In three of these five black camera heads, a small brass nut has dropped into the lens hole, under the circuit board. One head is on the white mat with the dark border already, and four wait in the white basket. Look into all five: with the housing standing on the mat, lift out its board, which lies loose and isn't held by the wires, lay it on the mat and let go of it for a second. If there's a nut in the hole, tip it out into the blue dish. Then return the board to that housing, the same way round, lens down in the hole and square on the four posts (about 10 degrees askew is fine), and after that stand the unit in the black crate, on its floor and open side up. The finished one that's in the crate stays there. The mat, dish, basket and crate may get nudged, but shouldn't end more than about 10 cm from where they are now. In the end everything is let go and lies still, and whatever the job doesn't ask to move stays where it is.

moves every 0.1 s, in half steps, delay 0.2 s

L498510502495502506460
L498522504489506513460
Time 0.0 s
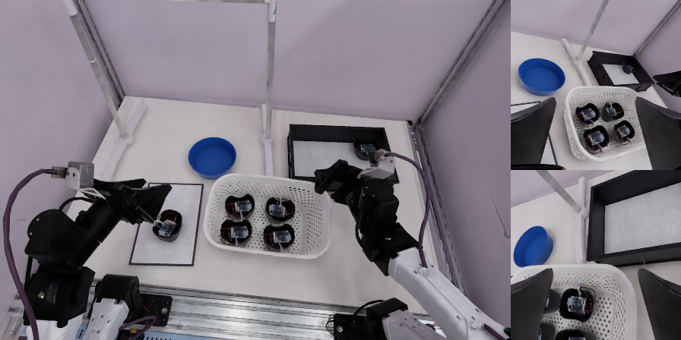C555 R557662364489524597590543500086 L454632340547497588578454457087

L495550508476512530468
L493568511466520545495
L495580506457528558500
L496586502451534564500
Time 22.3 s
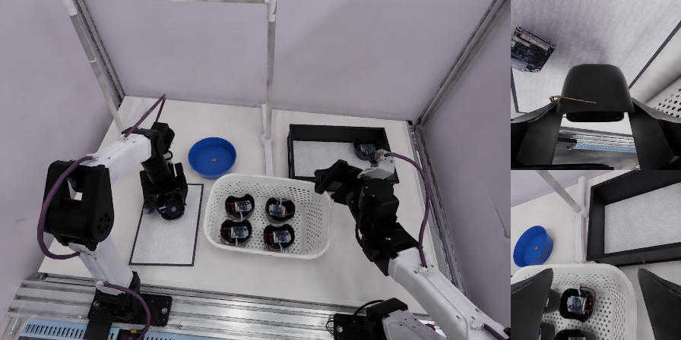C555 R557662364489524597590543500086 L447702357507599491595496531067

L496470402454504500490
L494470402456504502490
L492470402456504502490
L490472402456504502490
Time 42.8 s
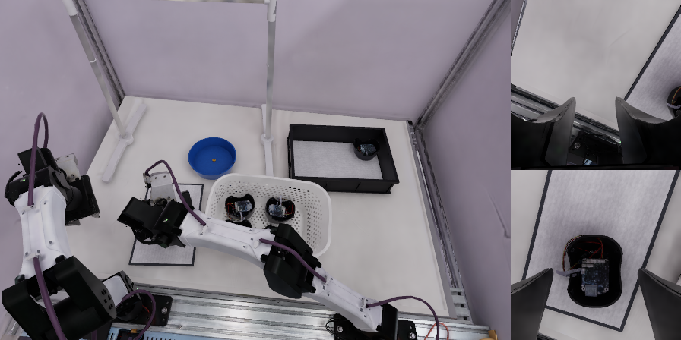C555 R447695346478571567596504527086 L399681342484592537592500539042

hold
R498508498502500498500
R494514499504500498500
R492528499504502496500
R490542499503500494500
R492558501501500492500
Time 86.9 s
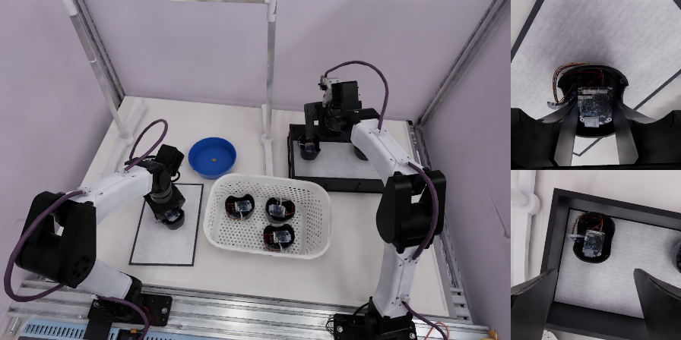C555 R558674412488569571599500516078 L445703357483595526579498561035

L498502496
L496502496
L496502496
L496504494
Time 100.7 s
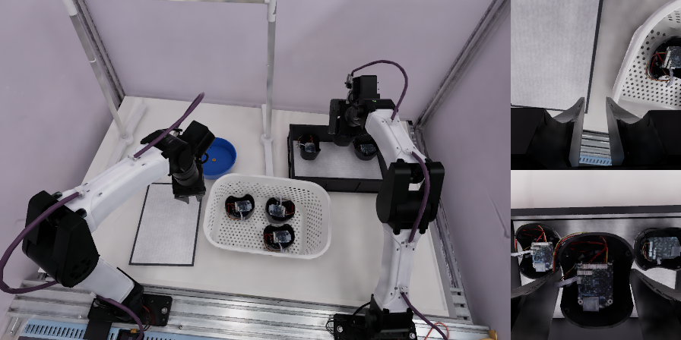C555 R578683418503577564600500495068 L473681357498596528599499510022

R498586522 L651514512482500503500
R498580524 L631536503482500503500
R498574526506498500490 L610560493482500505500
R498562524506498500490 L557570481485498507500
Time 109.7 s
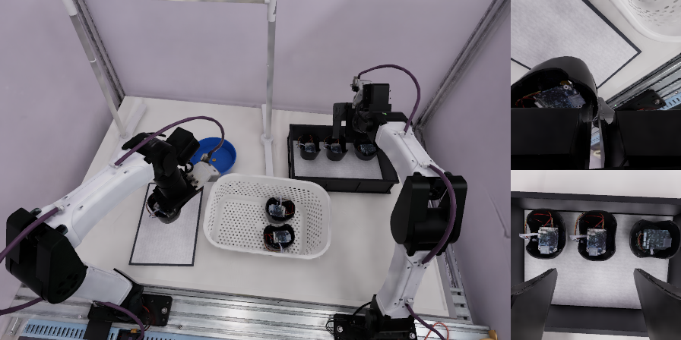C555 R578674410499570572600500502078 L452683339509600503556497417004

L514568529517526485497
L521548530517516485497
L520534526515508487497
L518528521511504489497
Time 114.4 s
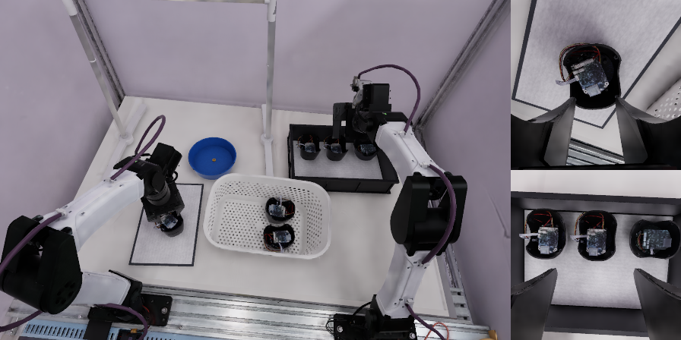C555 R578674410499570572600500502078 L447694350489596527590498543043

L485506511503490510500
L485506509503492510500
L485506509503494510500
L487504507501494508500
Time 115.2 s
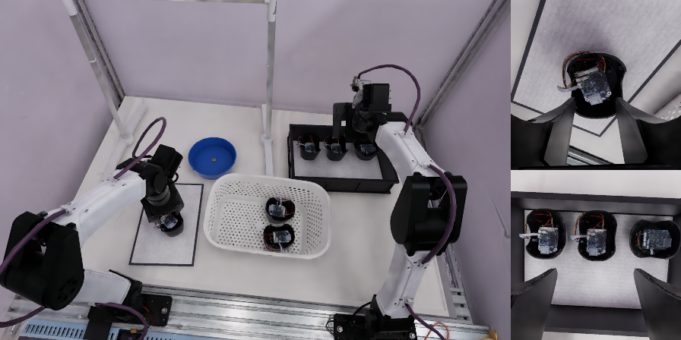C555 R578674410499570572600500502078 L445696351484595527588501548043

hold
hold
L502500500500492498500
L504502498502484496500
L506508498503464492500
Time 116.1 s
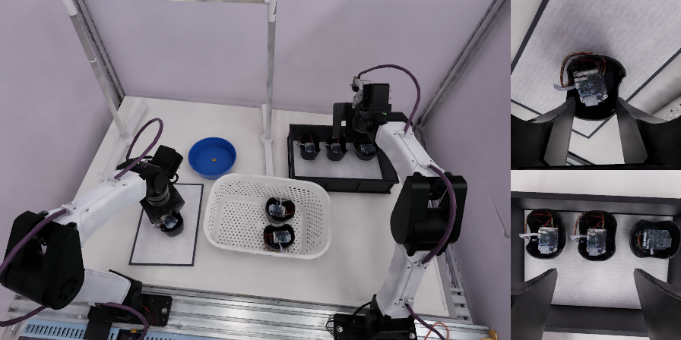C555 R578674410499570572600500502078 L446697351483595526577496564043

L500526498500484498500
L500518500500492498500
L500510500
L500506500
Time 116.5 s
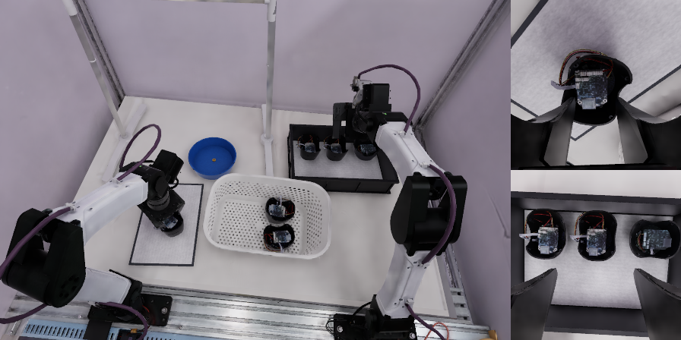C555 R578674410499570572600500502078 L446700350481595524569495572043

L500504498
L500504498
L500506496
L498504496
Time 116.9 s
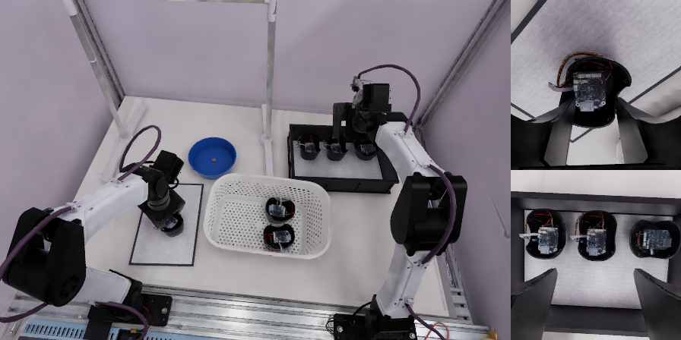C555 R578674410499570572600500502078 L446700351482595525568494573043

L498504496
hold
hold
hold
L500506498498500502500
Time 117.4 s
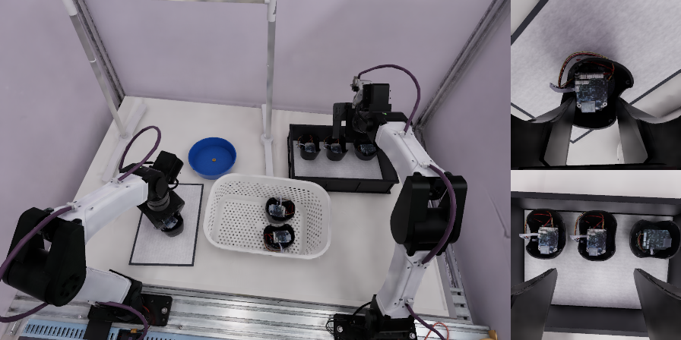C555 R578674410499570572600500502078 L445701351481595524568495573043

L500512496494500502500
L500518494492500503500
L500518494492500503500
L500516496492500503500
L500516498492500503500
L500512498494500502500
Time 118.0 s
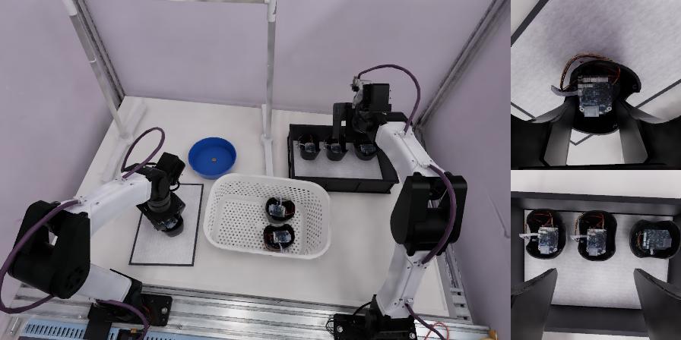C555 R578674410499570572600500502078 L445704350480596520568499573043

L502504500
hold
L502496500
L502496500
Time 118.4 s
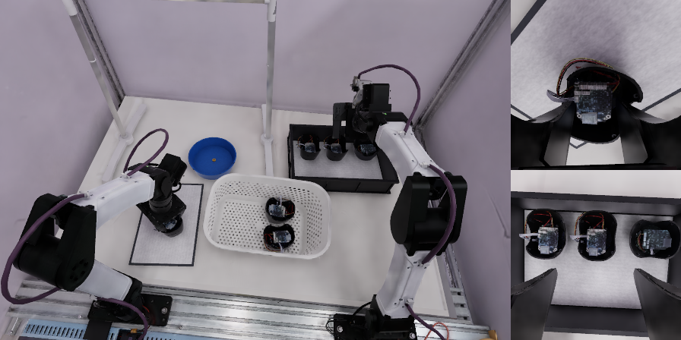C555 R578674410499570572600500502078 L445706349479596517568502573043

L502496500
L500496500
L500496502
L500496502
L500496504
L500496504
L500496504
L500496504
L500496504502502500480
L500496504502502500480
L502496504502502500485
L502496504502500500489
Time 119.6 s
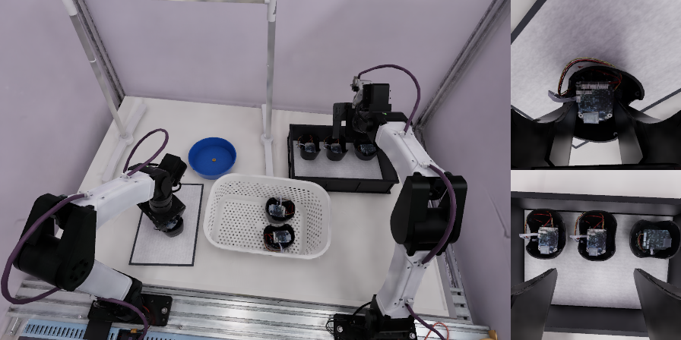C555 R578674410499570572600500502078 L445706349479596517568502574035

L500496504502500500489
L500496504502500500489
L500488506504500498490
L503482508508500497490
L503464512518500495490
L505448516523500492490
L503424516535502487490
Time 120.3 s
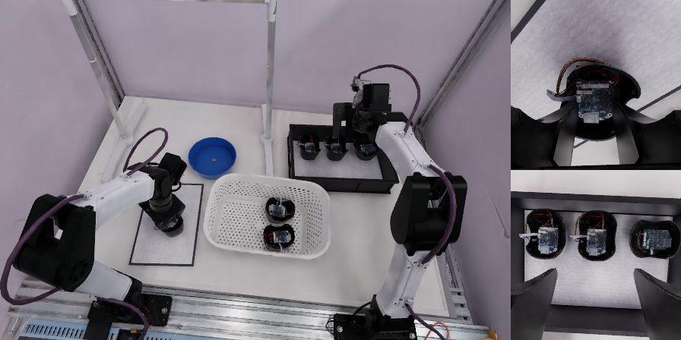C555 R578674410499570572600500502078 L445704350480596520568499574035

L499410512541502487490
L474442458522522498490
L450482404497542512490
L430534361476556528490
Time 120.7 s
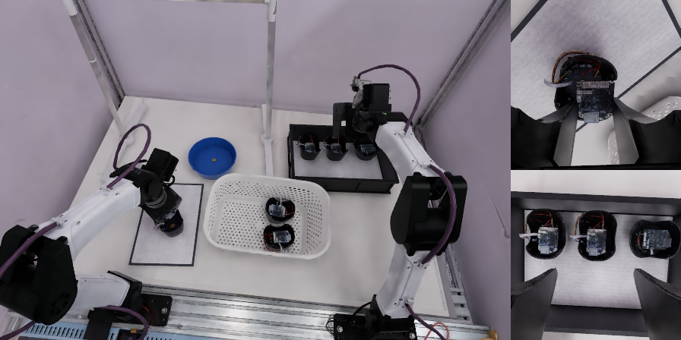C555 R578674410499570572600500502078 L446690353487591540568478570035

L423564340463562537490
L443582370464552531490
L462588407472542522490
L477592446479526514490
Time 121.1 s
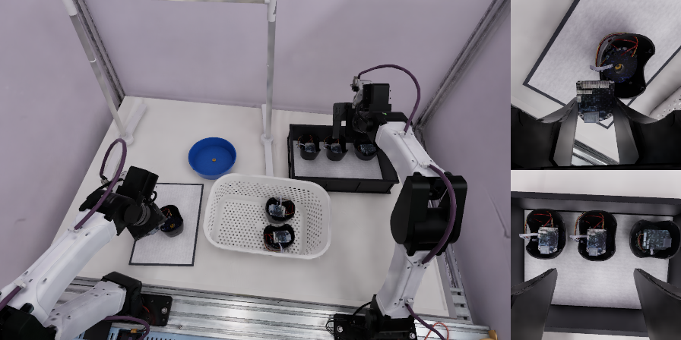C555 R578674410499570572600500502078 L437691338485591540582489556035

L490586471485516509490
L497564492494508502490
L502546506
L504534506
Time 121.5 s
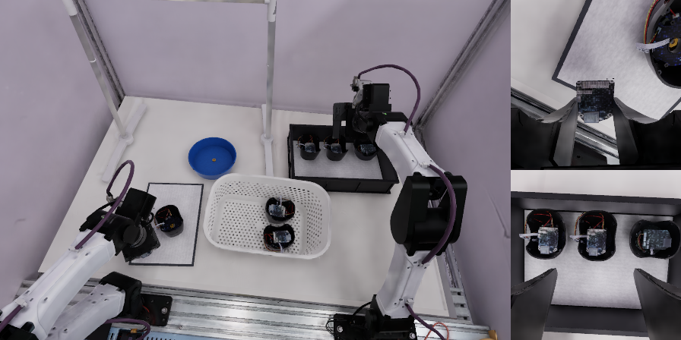C555 R578674410499570572600500502078 L433703328483593532589501546035

L504532504
L502530500
L502532496
L501528494
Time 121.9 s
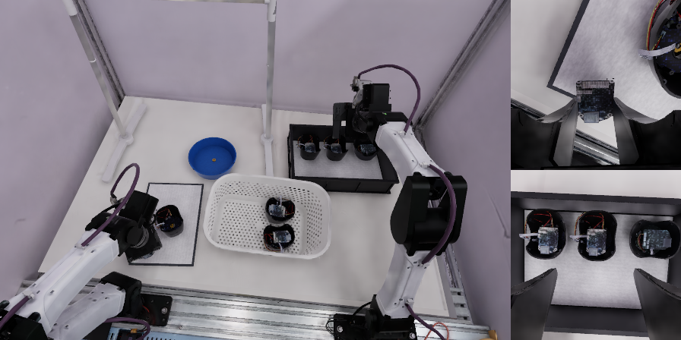C555 R578674410499570572600500502078 L433706329483593533589500545035

L501526494
L501522494
L499522492
L499522490
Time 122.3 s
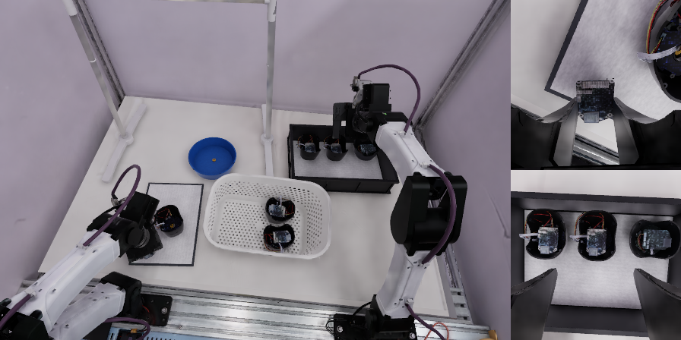C555 R578674410499570572600500502078 L433707329483593534589500545035

L499522490
L501518492
L502508498
L504502500
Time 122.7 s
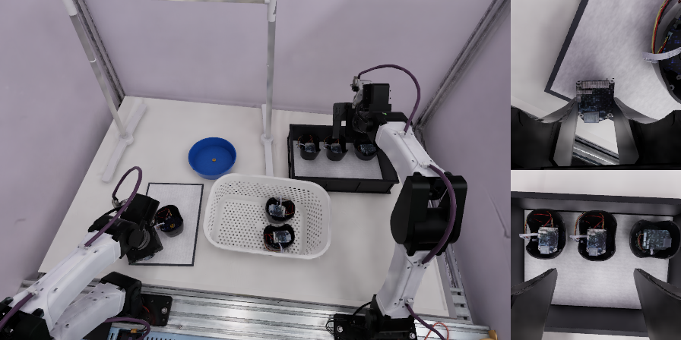C555 R578674410499570572600500502078 L433709328482593532590502545035

hold
hold
hold
hold
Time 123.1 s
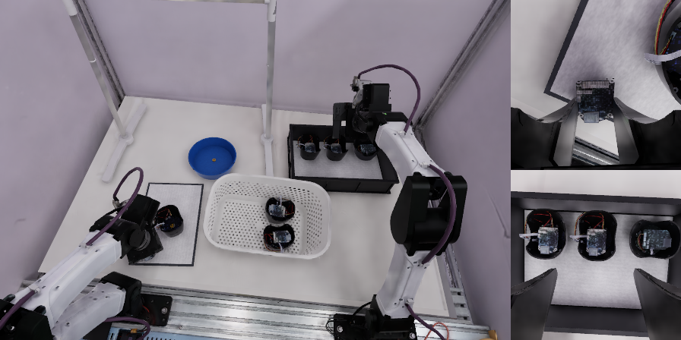C555 R578674410499570572600500502078 L433709328483593532590501544035

hold
hold
hold
hold
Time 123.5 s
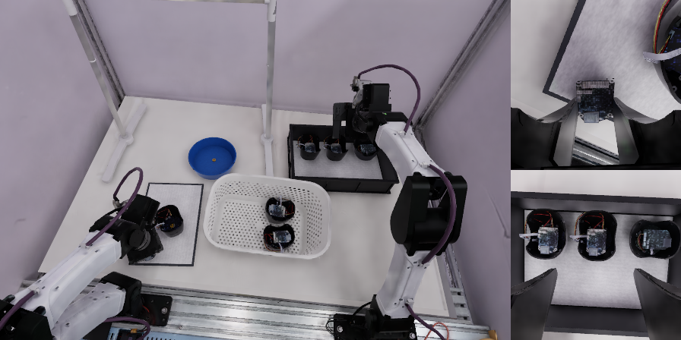C555 R578674410499570572600500502078 L433709328483593532590501544035

hold
L498502498500500500518
L498502498500500500518
L500500498500500500516
L500500500
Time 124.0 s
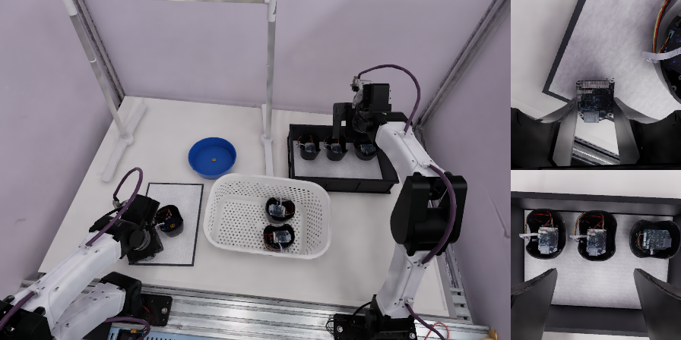C555 R578674410499570572600500502078 L433709328484593532590501544050

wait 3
L500486500
L500470500
L500432502
L501392508
L520382543483500489535
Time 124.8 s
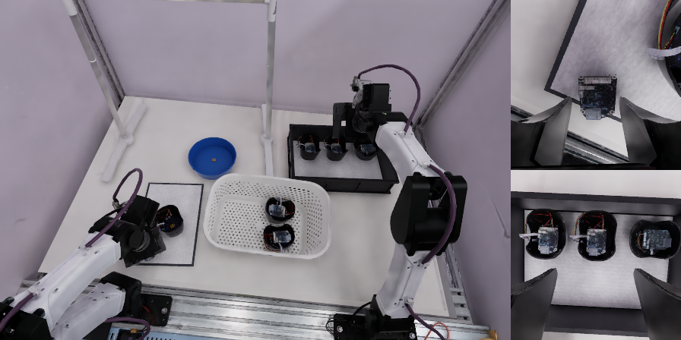C555 R578674410499570572600500502078 L433709327483594531590502544051

L533398561458500481535
L549442582431502472525
L562482591417504465500
L562502573422504458500
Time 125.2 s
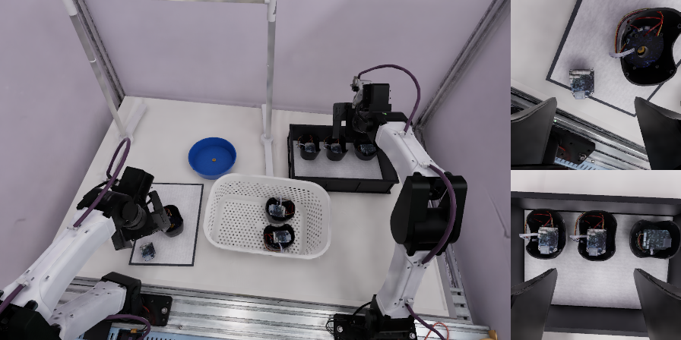C555 R578674410499570572600500502078 L437691339489597520589501546086

L557500556432504457500
L538500521449502464500
L524504494457502471500
L512494477472502480500
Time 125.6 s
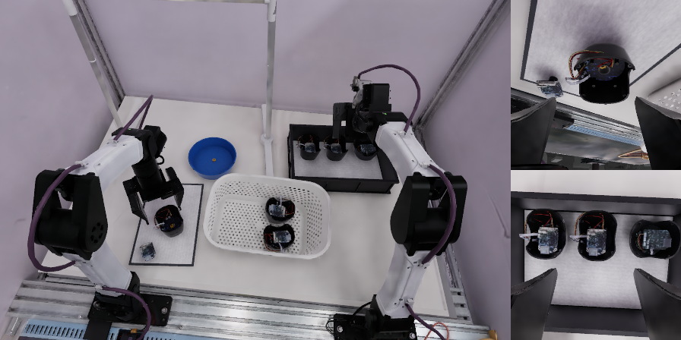C555 R578674410499570572600500502078 L444696353505599484589503545086

L508484481483502487500
L507480491493502493500
L506480496496500494500
L504482498496500496500
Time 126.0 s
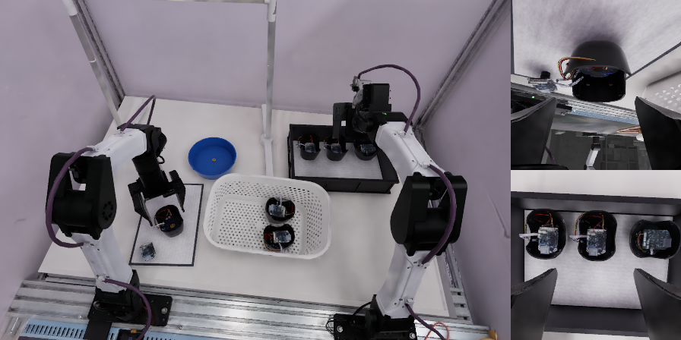C555 R578674410499570572600500502078 L445697350511596474590502544086

L504484498
L504486498
L502492496
L500496494
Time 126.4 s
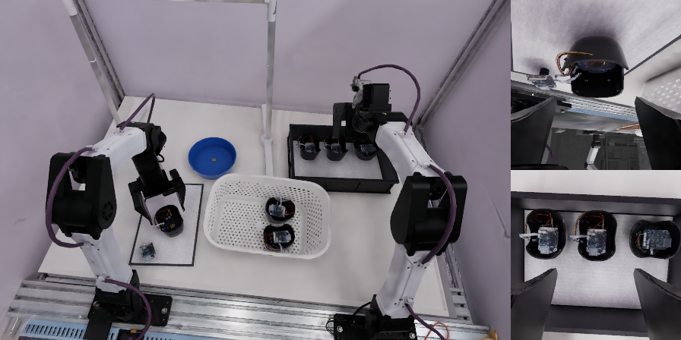C555 R578674410499570572600500502078 L446696350512596473590501544086

L500500498
hold
hold
hold
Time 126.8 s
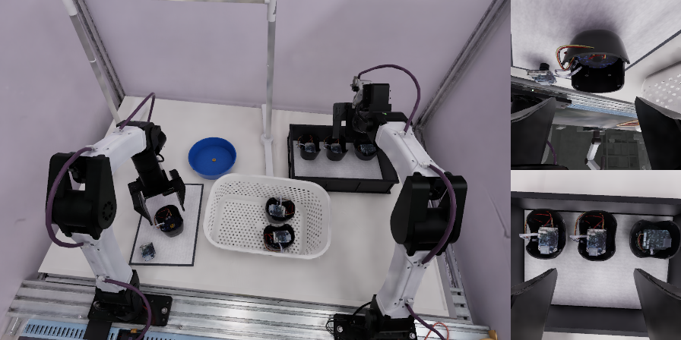C555 R578674410499570572600500502078 L446695349513595472590501544086

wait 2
L502512502496500496500
L504522500490500495500
L504542500481500490500
L504556498475500486500
L502552500481500488500
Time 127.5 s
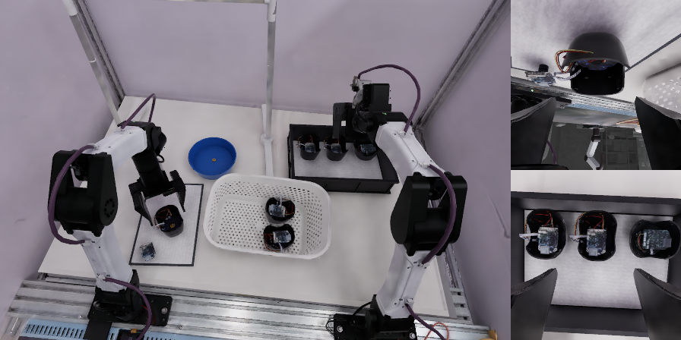C555 R578674410499570572600500502078 L446698349514593467590502544086

L502544502487500489500
L504522506497502492500
L506510505503502494500
L504504506
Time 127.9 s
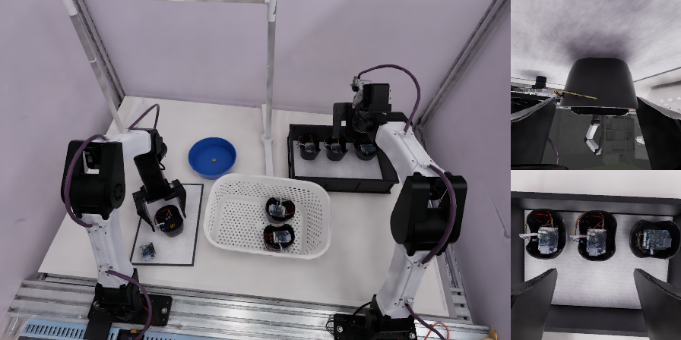C555 R578674410499570572600500502078 L446705348519588456590503544086

L504502506
L502502504
L502500504
hold
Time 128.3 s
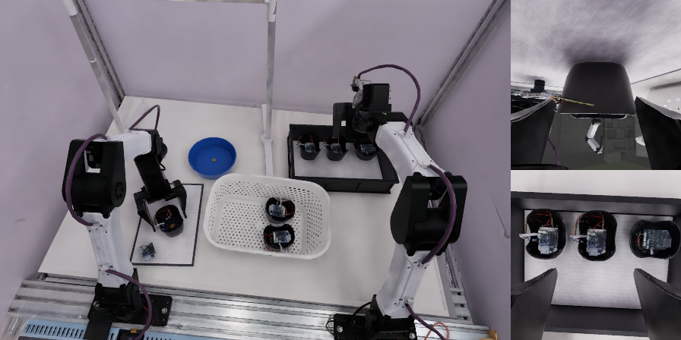C555 R578674410499570572600500502078 L446705349519588456590502544086

hold
hold
hold
L500498498500500500469
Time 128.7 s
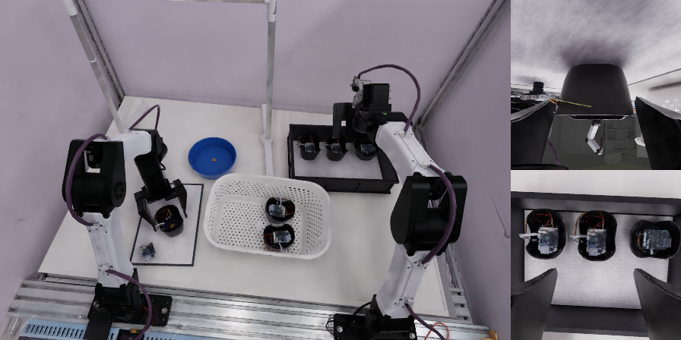C555 R578674410499570572600500502078 L446706349520588457590501544086

L500498498500500500469
L500498498500500500477
L500498498500500500488
L500498498500500500488
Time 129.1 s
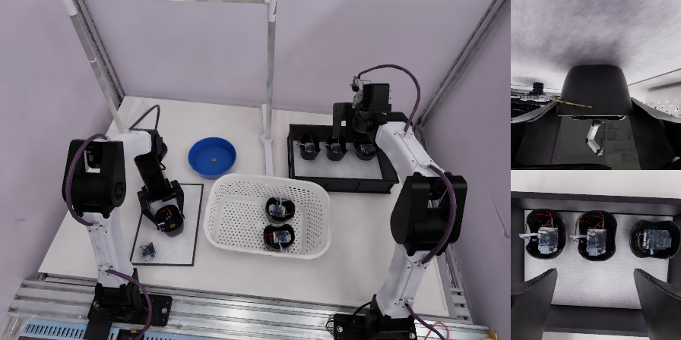C555 R578674410499570572600500502078 L446706349520588458590501544069

L500498498500500500488
L500488498504500504490
L500476498511500507490
L500446502527502514490
L499420506542506523490
L504408520556520527490
L507408534561534531490
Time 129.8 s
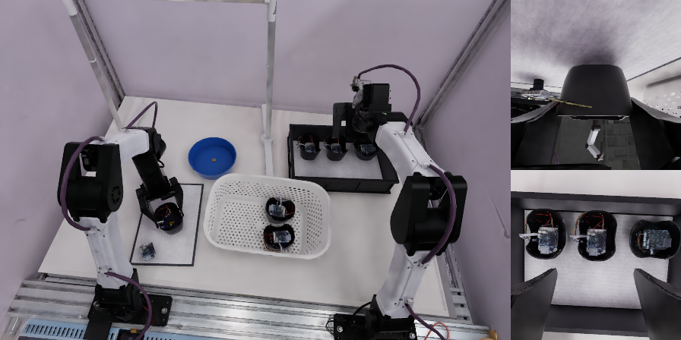C555 R578674410499570572600500502078 L446700350518593468590498543068

L510428547559546529490
L510442567556556525490
L509446586560562519490
L512444595565566515490
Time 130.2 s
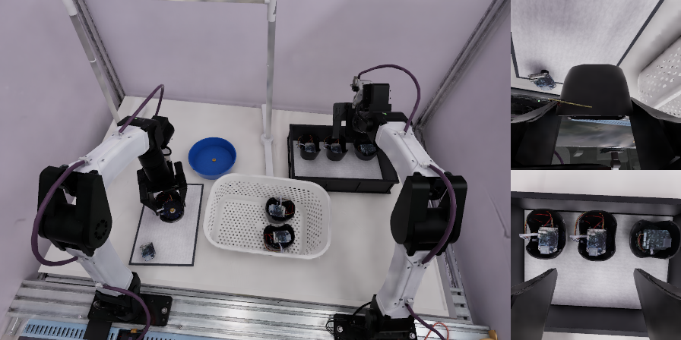C555 R578674410499570572600500502078 L450687354505600494597496523068

L519440611573566508490
L529436626578564502490
L543440655586556495490
L553446678590550491490
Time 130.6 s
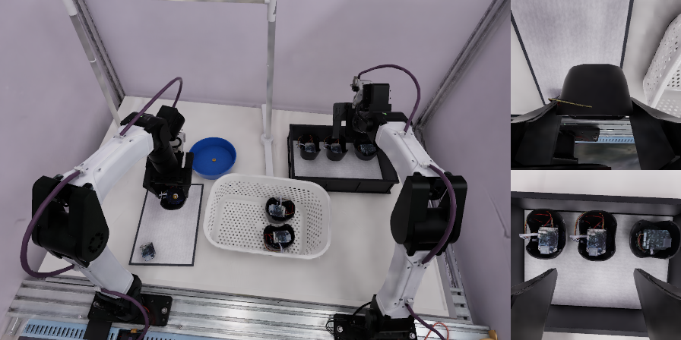C555 R578674410499570572600500502078 L453681363505598518599497491068

L562458688587534487490
L568470687581522485490
L569484679573512482490
L573496677567506482490
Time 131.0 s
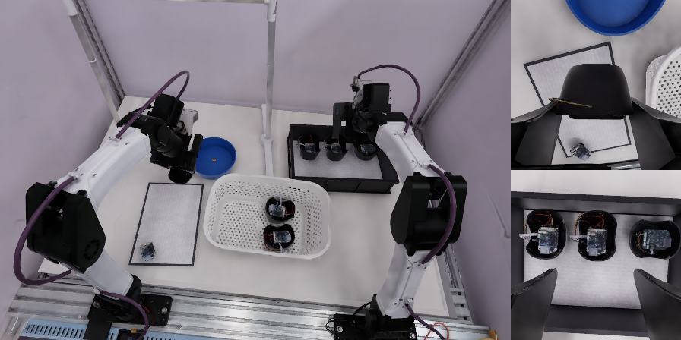C555 R578674410499570572600500502078 L458675384516585550596499471068

L572500669571504480490
L572492663576502478490
L557488632588502473490
L547480606596500470490
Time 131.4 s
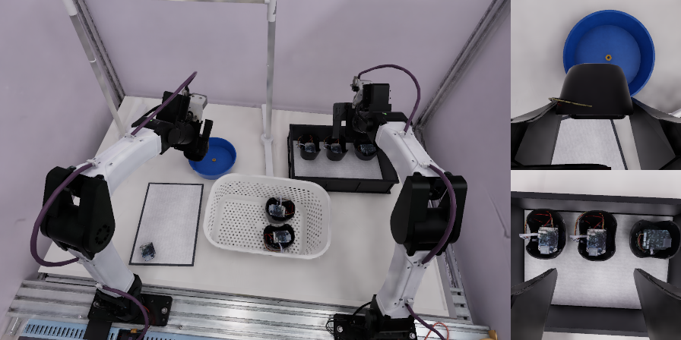C555 R578674410499570572600500502078 L465679403522570568595500469068

L535470577594500470490
L530454566590500470490
L527442558586500471490
L524440548582500473490
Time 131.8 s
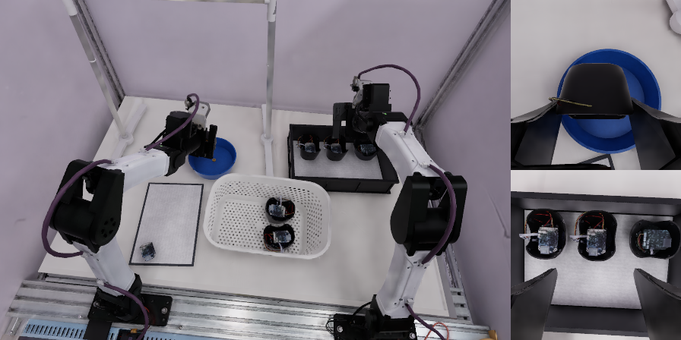C555 R578674410499570572600500502078 L468687411528547584595500469068

L519442541578500473490
L517444533574500476490
L514450525570500476490
L512454519566500478490
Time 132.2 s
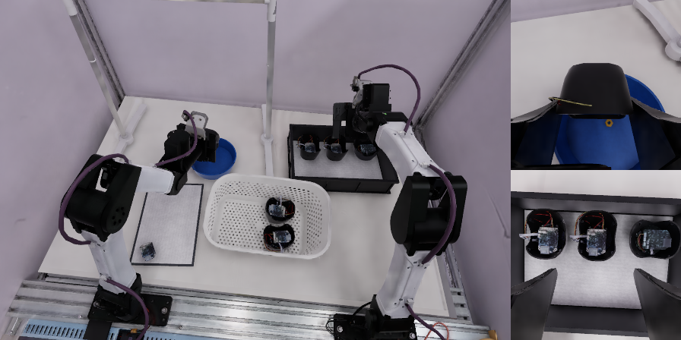C555 R578674410499570572600500502078 L470689415531522593595500469068

L509452515559500481490
L507452509553500482490
L504446506543500484490
L502444502535500487490
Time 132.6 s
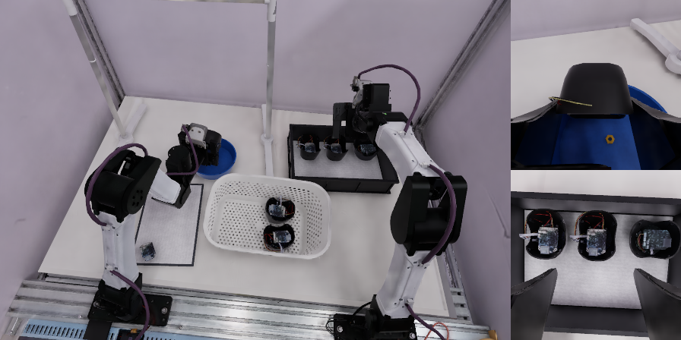C555 R578674410499570572600500502078 L471692417532505595595500468068

L502450500527500490490
L500458500523500492490
L500468500519498492490
L500472498516498495490
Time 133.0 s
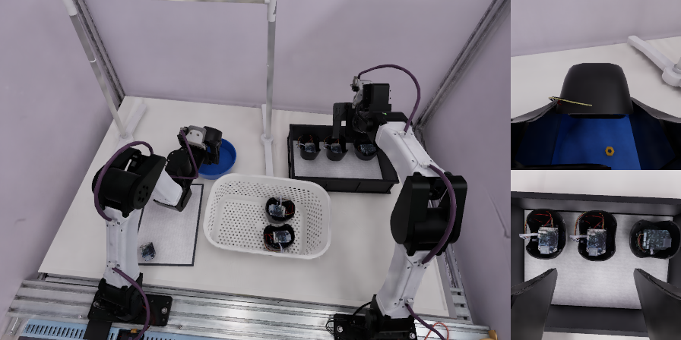C555 R578674410499570572600500502078 L472688418532496595595500468068

L500476498514498495490
L500478498512498495490
L500480500510498495490
L500486500508498497490
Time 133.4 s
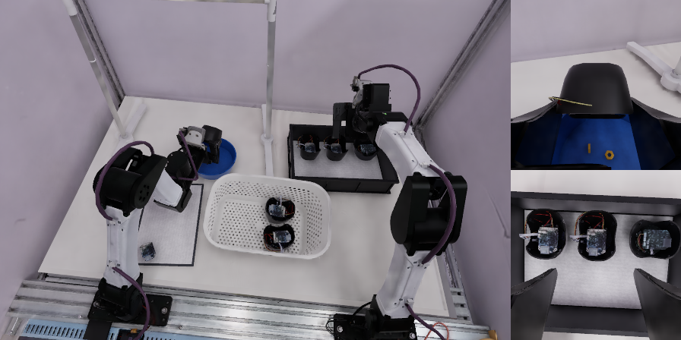C555 R578674410499570572600500502078 L472686418532491594595500468068

L500490500
L502490500
L502492500
L502492500
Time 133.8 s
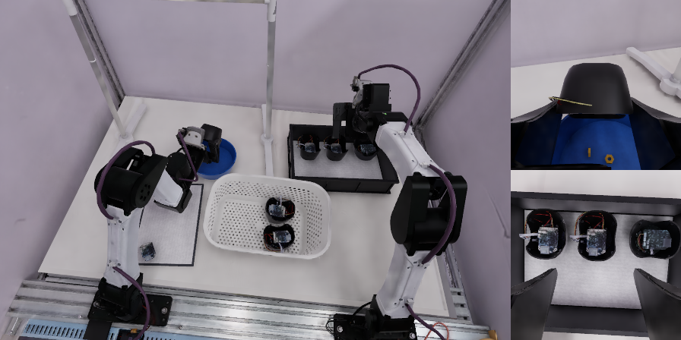C555 R578674410499570572600500502078 L472686418532489594595500468068

L500492500
L498492500
L498492500
L498492500
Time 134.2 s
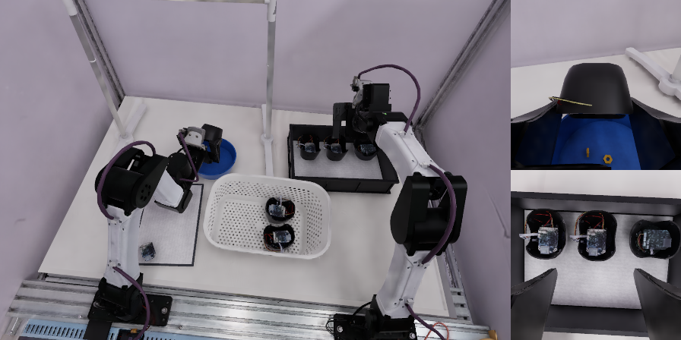C555 R578674410499570572600500502078 L472685418532489594595500468068

L498492500
L498492500
L498492500
L498492496494500502490
L495490492486500505490
L490486481463500513490
L488482473439500519490
L483490459418496527490
L478516448402494530490
L474556432384486534490
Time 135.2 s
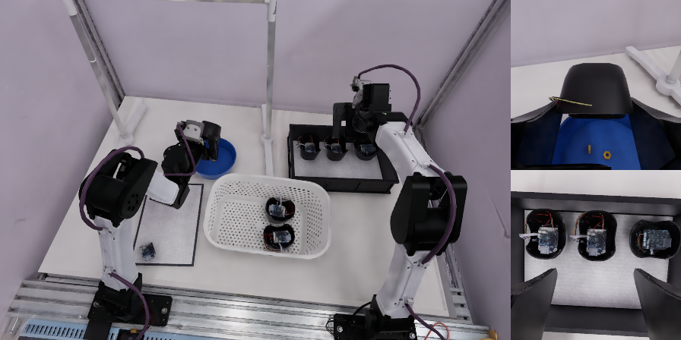C555 R578674410499570572600500502078 L471675415532499595595500468068

L468580410370480535490
L454578377364468531490
L441558348366454525490
L429540323365444521490
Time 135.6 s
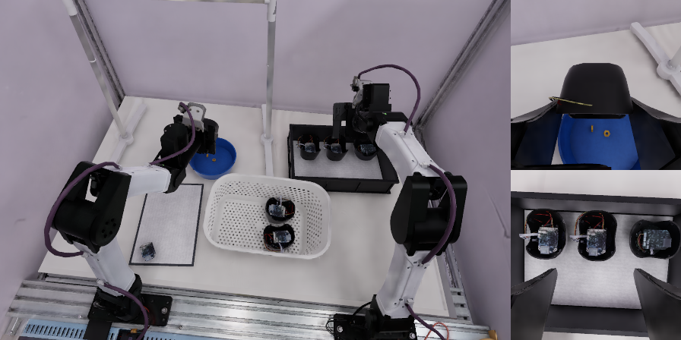C555 R578674410499570572600500502078 L470679413527530591596500472068

L418534304363434517490
L410532287361428514490
L403534273358424510490
L400528261358420504490
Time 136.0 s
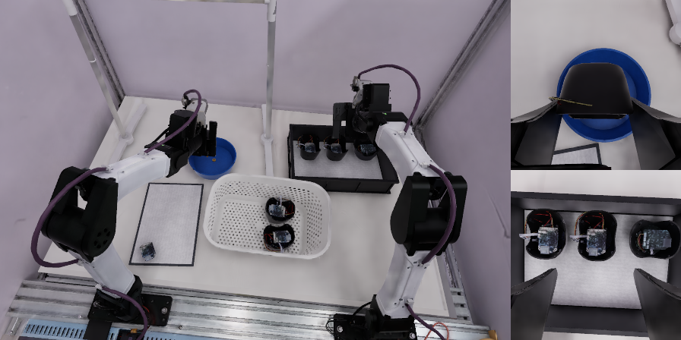C555 R578674410499570572600500502078 L467681404513561578599496486068

L399524255357420498490
L399526251357420492490
L401532251354424484490
L412548256354438478490
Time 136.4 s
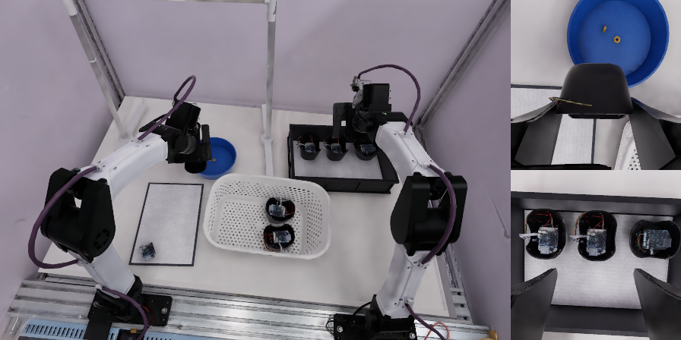C555 R578674410499570572600500502078 L460682388501586551599492512068

L430552265357454472490
L461552299375474470490
L484552327391488469490
L496542358411496473490
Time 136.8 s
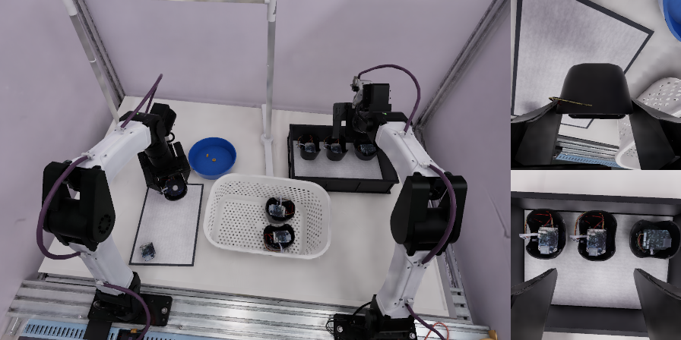C555 R578674410499570572600500502078 L446692367504600503591495542068

L502526383428500478490
L504496405447500484490
L503478417457500490490
L502470422461500493490
